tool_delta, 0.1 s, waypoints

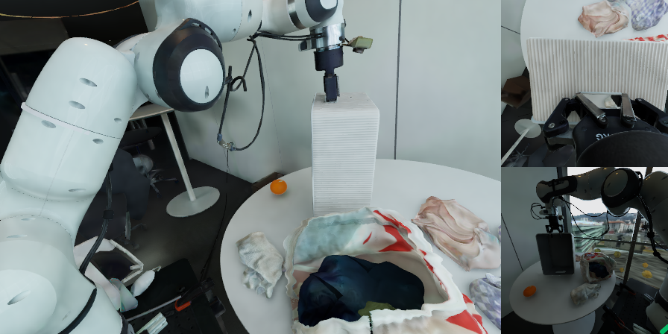R 211 181 738, 1 100 0, -26 0 -96, 70. Camera 556, -8 40 92, 98 20 0

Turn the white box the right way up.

R488502483499499498518
